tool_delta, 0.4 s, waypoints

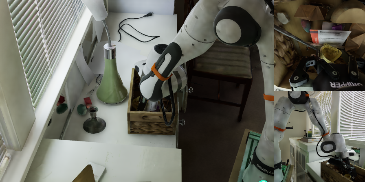R 22 978 1109, -22 95 21, -21 17 -96, 73. Camera 1004, 0 63 77, 100 0 0

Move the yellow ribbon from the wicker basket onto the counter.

R494502503499500500498
